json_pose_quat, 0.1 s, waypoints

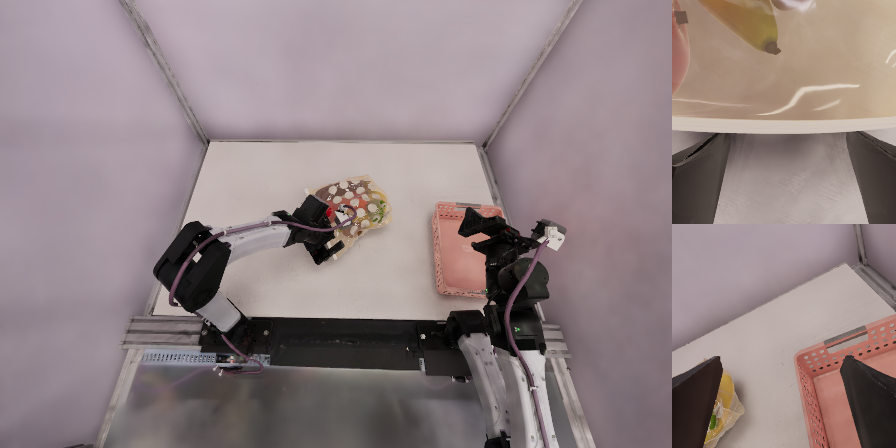R 224 -326 276, 97 -22 6, -18 -89 -42, 87. L 268 73 28, 29 -43 -86, -87 -48 -5, 87. Camera -122 16 838, 50 2 -87, 2 -100 -1
{"right": {"position": [0.224, -0.326, 0.276], "rotation": [0.078, -0.650, 0.222, -0.722], "gripper": 0.087}, "left": {"position": [0.268, 0.073, 0.028], "rotation": [0.113, 0.827, -0.495, 0.242], "gripper": 0.087}}

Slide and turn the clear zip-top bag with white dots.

{"left": {"position": [0.284, 0.040, 0.034], "rotation": [0.084, 0.852, -0.435, 0.280]}}
